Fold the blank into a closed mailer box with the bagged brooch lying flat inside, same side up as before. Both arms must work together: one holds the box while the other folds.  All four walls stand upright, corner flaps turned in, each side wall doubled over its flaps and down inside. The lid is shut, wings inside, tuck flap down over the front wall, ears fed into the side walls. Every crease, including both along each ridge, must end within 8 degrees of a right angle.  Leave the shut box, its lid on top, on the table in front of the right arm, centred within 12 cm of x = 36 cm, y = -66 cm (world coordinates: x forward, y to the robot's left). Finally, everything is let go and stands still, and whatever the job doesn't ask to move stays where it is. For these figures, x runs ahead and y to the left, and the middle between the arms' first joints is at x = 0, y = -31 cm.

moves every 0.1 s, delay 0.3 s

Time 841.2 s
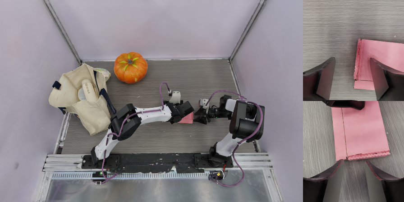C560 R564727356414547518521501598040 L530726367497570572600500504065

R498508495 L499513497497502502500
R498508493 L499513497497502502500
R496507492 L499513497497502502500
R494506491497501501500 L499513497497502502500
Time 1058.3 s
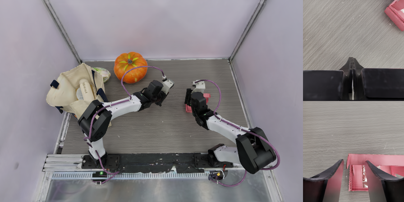C560 R558704383503536593600500497040 L518710380553564557571504430000

R503502496
R503502496
R503503496
R502505496
R502507496
R501507497
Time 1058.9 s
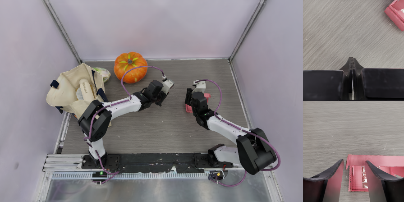C560 R559703383502535594600500497040 L518710380553564557571504430000

R501504498
R500502499
hold
hold
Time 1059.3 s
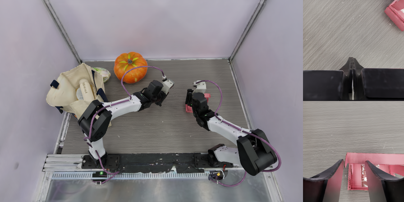C560 R559704382503535593600500497040 L518710380553564557571504430000

R501502500
hold
hold
R501501500
R501501500
R502501500
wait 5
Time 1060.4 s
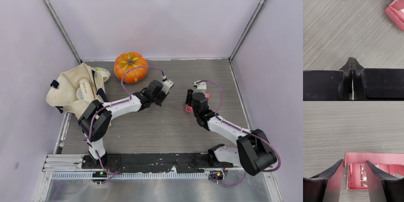C560 R560704382503536593600500497040 L518710380553564557571504430000

hold
R501500499
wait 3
R501499500
hold
hold
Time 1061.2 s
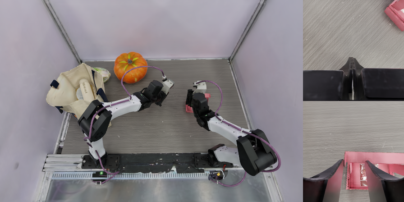C560 R560704382503536593600500497040 L518710380553564557571504430000

R501500500
hold
hold
hold
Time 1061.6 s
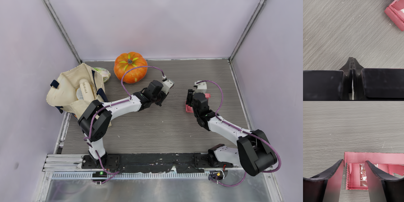C560 R560704382503536593600500497040 L518710380553564557571504430000

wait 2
R498500500
R496500500
R493500500
R492500500
R490500496
R490500493
R493500488
R496500485
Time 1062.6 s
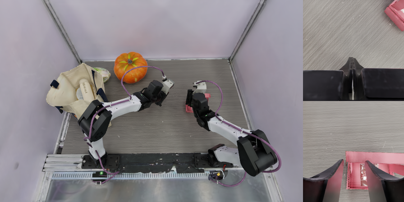C560 R559704381502536593600499499040 L518710380553564557571504430000

R499500484501503501500
R500501486500503501500
R501502491500503501500
R501503493499503501500
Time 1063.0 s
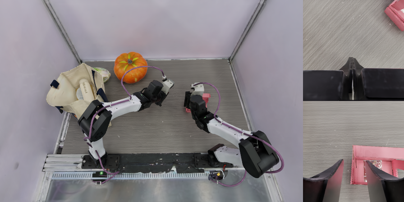C560 R556704377501536593600499500040 L518710380553564557571504430000

R500503492500503501500
R500503493
R499502492
R500502492
